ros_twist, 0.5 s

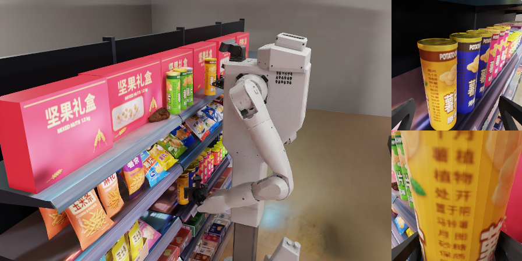R 314 -223 707, 69 72 2, 72 -69 0, 69. L 306 74 167, 60 -80 -1, -80 -60 1, 89. Camera -360 1677 1139, 35 -87 -34, -93 -38 0

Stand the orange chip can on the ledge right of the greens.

right_twist: {linear: {x: 0.094, y: 0.001, z: -0.012}, angular: {x: -0.01, y: 0.00, z: -0.24}}
right_gripper: {position: 0.063}
left_twist: {linear: {x: 0.031, y: 0.000, z: -0.037}, angular: {x: 0.00, y: -0.01, z: 0.06}}
left_gripper: {position: 0.090}
